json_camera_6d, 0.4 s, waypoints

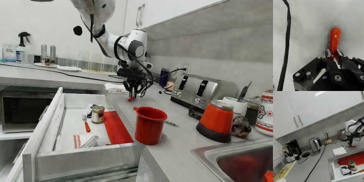R -20 32 764, -9 90 42, -94 -22 26, 16. Camera 222, 16 -96 -23
{"arm": {"position": [-0.020, 0.032, 0.764], "rotation": [-0.322, 0.370, -0.871, -0.942, -0.217, 0.256], "gripper": 0.016}}

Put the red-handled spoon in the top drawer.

{"arm": {"position": [-0.024, -0.023, 0.733], "rotation": [-0.321, 0.367, -0.873, -0.942, -0.216, 0.256], "gripper": 0.000}}
